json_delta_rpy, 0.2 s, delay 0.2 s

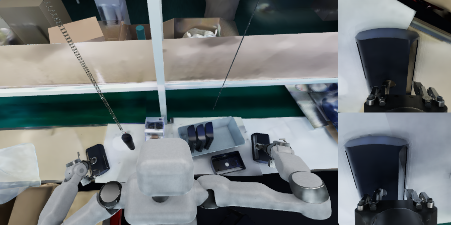R 314 -655 44, 48 -11 -87, 21 98 -1, 49. L 256 483 45, 46 19 -87, -40 92 -1, 49. Camera -91 -48 1183, 52 0 -85, -4 -100 -2

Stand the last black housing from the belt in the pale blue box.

{"right": {"rotation": {"roll": -0.1, "pitch": 0.3, "yaw": -0.1}, "grip": 0.00}, "left": {"position": {"x": 0.0, "y": 0.0, "z": -0.5}, "rotation": {"roll": 0.3, "pitch": -0.1, "yaw": -0.2}, "grip": 0.00}}
